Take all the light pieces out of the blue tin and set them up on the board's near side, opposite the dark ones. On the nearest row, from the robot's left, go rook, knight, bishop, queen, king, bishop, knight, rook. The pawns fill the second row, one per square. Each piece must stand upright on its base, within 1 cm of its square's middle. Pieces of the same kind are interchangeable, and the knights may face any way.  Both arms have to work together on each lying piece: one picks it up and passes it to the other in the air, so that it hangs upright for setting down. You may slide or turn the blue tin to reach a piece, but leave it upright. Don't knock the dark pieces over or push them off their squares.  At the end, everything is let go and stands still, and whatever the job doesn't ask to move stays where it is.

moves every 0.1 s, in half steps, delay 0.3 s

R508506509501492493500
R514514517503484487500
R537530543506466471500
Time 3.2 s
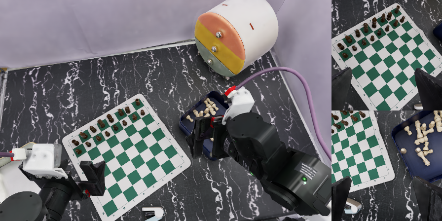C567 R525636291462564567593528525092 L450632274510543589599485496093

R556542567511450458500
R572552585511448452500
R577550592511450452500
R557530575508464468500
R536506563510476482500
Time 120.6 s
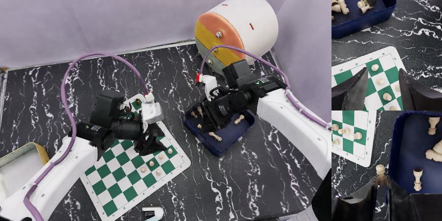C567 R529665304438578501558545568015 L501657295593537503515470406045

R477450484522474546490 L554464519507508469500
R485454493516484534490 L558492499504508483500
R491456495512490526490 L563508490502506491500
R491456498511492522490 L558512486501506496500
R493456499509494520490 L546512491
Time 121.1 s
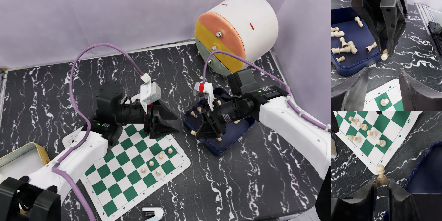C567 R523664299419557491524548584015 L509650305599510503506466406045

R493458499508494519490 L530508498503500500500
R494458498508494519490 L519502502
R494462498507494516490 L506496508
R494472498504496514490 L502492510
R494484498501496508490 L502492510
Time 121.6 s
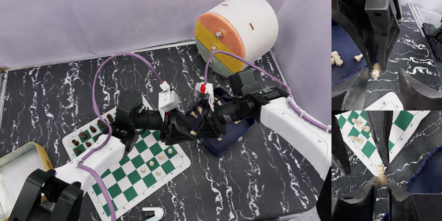C567 R523663299417554491521547586015 L520654300600509497500464407045

R497494497 L502494507
L502492507
L502492507
L502494504
L502494504
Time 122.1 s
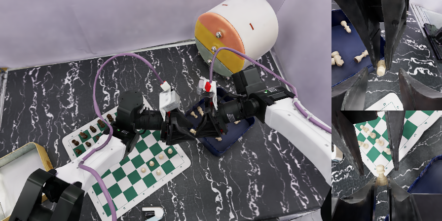C567 R522658299413548490515545588015 L520654300600509498501465406045

L502494504
L502494504
R500502503 L502496501
R499502504
R499502504
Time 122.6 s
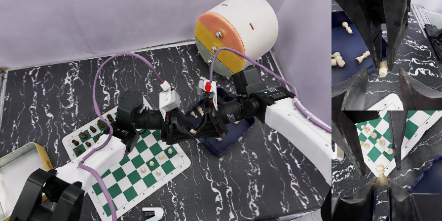C567 R522658298413548490515546588015 L520654301600509498501466406045

R500504503
R500506503
R502506501
R502506501
R500502500
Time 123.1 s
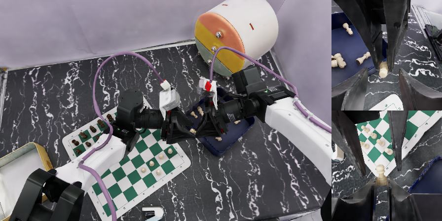C567 R522658299413548490515545588015 L521653301600508498501466406045

R498500499500500500490
L500500500500502500460
L500500500500502500460
L498500499500502500465
L500500497500502500491
L500500497500502500491
L500500497500502500491
R500500500500500500519
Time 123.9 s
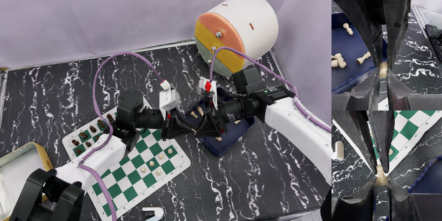C567 R522658299413548490515546588015 L521653301600508498501466406010

R500500500500500500519
R500500500500500500517
hold
hold
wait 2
R506496499 L490496502496500502491
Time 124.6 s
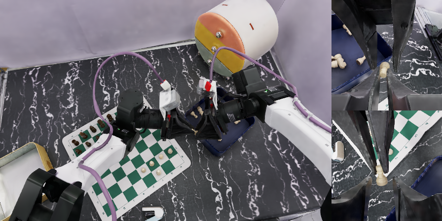C567 R522658299413548490515546588032 L521653301600508498501467406010

R513492497498498499500 L479490503
R527494504500504484500 L448502488497500516491
R543498514501508470500 L418512474500500528491
R557516528508520447500 L380528438507502555491
R565532535511526429500 L355530402519506575491
R569542536513534418495 L350532390527504590491
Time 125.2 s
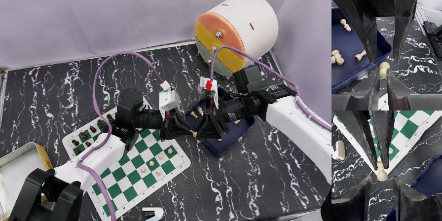C567 R523657299414550490517545588032 L518656301599512496501464407010

R567538535516538415495 L342544386534502603491
R561532532520540416500 L340550395536498607491
R562526535525540419500 L345554412537492603491
R545528534525534438500 L371564415526494588491
R526530534527524455500 L393570413517496574491
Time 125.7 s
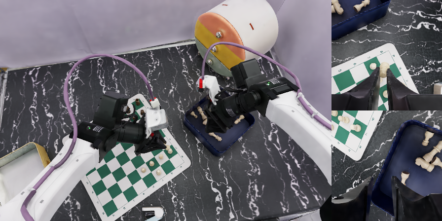C567 R532663306439579505544528586028 L498658289587550502514481403010

R512544530522516474500 L428572436512498549491
R505564519514510483500 L455574463512500530491
R512568502503506487500 L468564482506498518491
R512562495499504489500 L478552489504498511491
R509542492498502490500 L485532496502498507491
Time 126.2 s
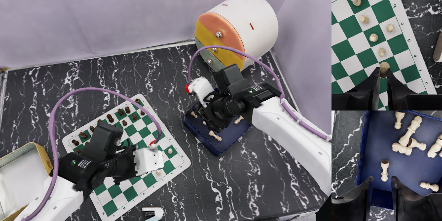C567 R537669310467592522559502581028 L480668273558581511518501402010

R505526494501502493500 L488522495
R504518495502500494500 L491516495
R504518495 L491516495
R505518494499500494500 L489516494
R505516494 L489516494
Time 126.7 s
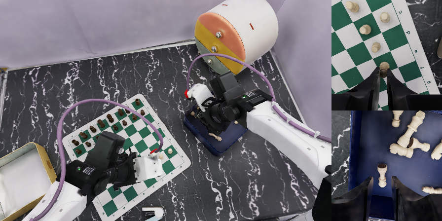C567 R538675310471593522561500579028 L478674271554583511517502401010

R505514494 L491514492
R504510495 L494508495
R503506497 L497502500
hold
hold
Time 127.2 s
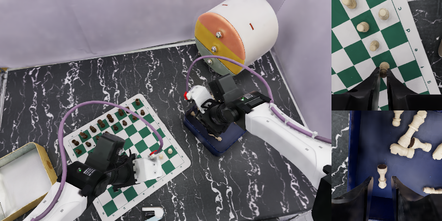C567 R538677309472593522561499580028 L477676271553584511517502402010

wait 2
R499508502 L502504501503500497491
R497514503 L503510505
R498522499 L500518503
R499524494497500500500 L499520502
R498516496 L500516500
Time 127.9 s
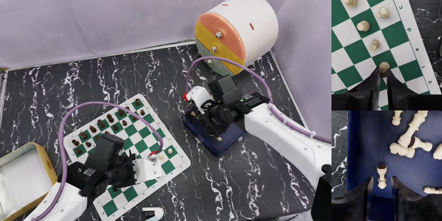C567 R538678309473594522561499580028 L477677271552584512518503402010

R497506500 L500512500
R496500505 L500504503
R497496503 L500502503
R497496500
R497498500
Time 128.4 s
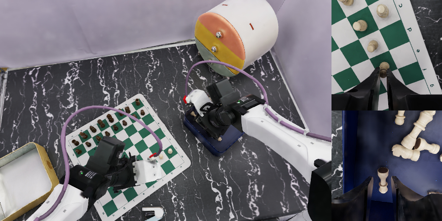C567 R539681308474594521561500579028 L477679271553584513518504402010

R497502503 L500504503
R496506505503500503500 L500508503
R495518506 L500510503
R495530506 L500512500
R499530502 L501508498
R500528497498500499500 L501504498
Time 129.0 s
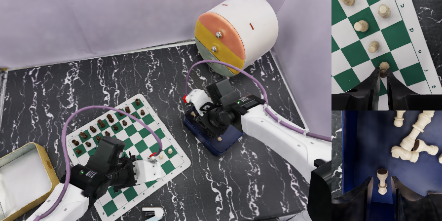C567 R538682309473594522561499579028 L477680271553584513518504402010

R500514497
R499504502
hold
hold
hold
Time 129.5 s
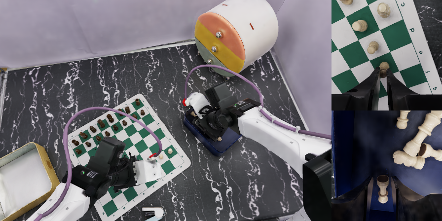C567 R538687308473594521561500579028 L477681271553584513518504402010

R500500500500500500472 L501500498497500497514
R500500500500500500472 L501498498497500497514
R500500500500500500482 L501500498498500499513
R500500500500500500484
R500500500500500500484
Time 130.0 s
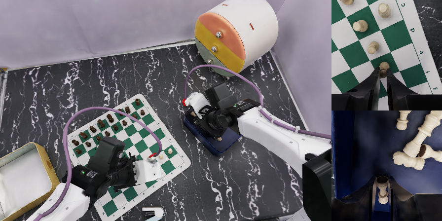C567 R538687309473594521561499579017 L477681271553584513518504402015

R500500500500500500484
hold
R501494498 L501490498497500500500
R501486498497500497490 L500482497
R504460493493500496490 L506456505499496502500
R507434488491500495490 L512428517503494500500
R502404488487508500490 L525408533513478500500
R499386486485514503490 L529402537520462504500
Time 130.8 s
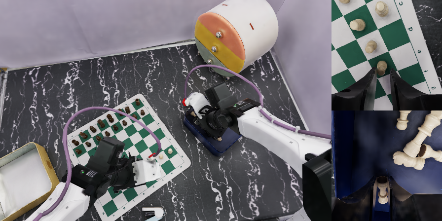C567 R538686308474594520561500579016 L476682270553584511518502402020

R487390484476534511490 L544406544533442501527
R476400483466550519490 L560408559544428497527
R468422479455564523490 L567410570553424492520
R462446477445572522490 L567412576557422487500
R466470475437576520490 L566408575559424481500
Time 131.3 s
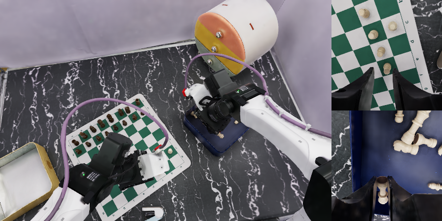C567 R536672308474596515569507572016 L484669274549583526533510406044

R468480473432578517490 L564404573562426475500
R468474473432578514490 L568400571564430470500
R464464478434576511490 L571398571565432465500
R464460481436576509490 L572398570566436464500
R464460481432574507490 L574394568569440461500
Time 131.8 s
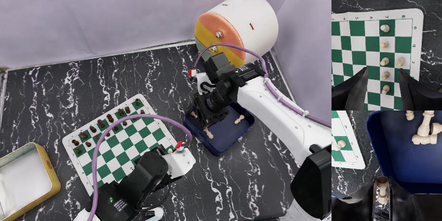C567 R529667307469595500588529537016 L497661279540571558558529424045

R469464485437568505490 L577394563564448454500
R473468488443560503490 L581396559560456449500
R484474492459542503490 L563420562550466455500
R491476495472528503490 L546444564539472465500
R497476497482516503490 L523468570526480475500
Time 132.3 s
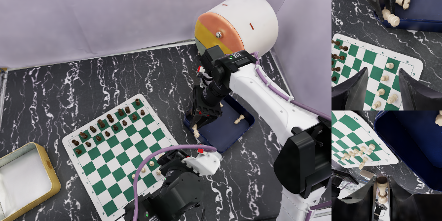C567 R522664307463591484593536488016 L512653285531545584577539450045

R500478500489510504490 L513484573520484482500
R503478497491508505490 L500486570516486487500
R505480497492506504490 L498486563512488489500
R505480497492504504490 L502478545510490490500
R505480497492504504490 L505470535510492490500
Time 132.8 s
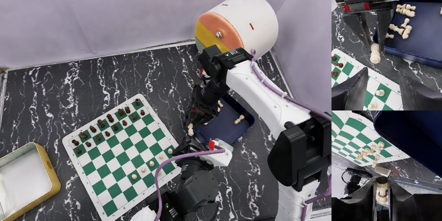C567 R519664307461590479590533472016 L520655294528530591585536462045

R504482498495504503490 L505464525512492489500
R503490497 L502464520510492490500
R501496496 L500464518510492490500
R500498497 L500466518510492490500
L500466518510492490500
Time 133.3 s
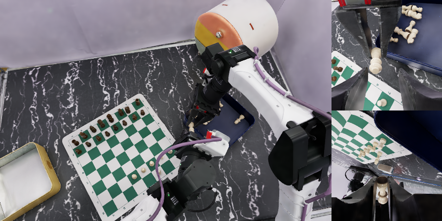C567 R520662307459588478589533469016 L520658299527530592586536463045

L500466518510492490500
L500468516509492492500
L495476512507492495500
L495488506504494498500
L493498502
